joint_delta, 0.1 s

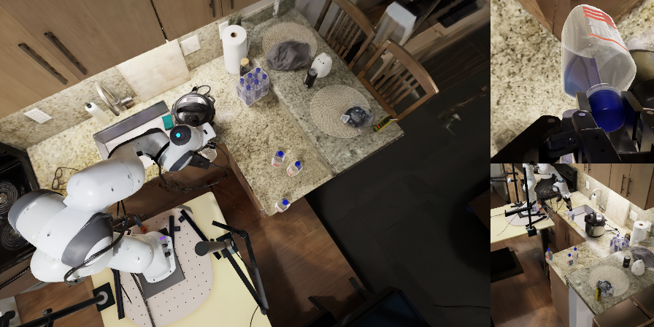R joints -40 -2 -16 -146 12 160 -26, 426 303 414, 19 23 -96, -78 63 0, 30. Camera 412 -154 1458, 13 27 -96, 90 -44 0

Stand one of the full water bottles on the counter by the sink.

R505486497493500499501470
